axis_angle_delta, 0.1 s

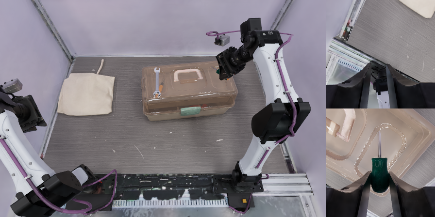R 404 -259 241, 36 35 -87, 62 -78 -5, 34. L 164 433 278, 39 22 -89, 50 -87 0, 30. Camera -112 -5 864, 49 1 -87, -1 -100 -1

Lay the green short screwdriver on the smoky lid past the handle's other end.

right position: 0.6 -0.4 0.1; rotation: -0.21 -0.97 -0.13 4.7; gripper: 0.0
left position: 0.0 0.0 0.0; gripper: 2.9
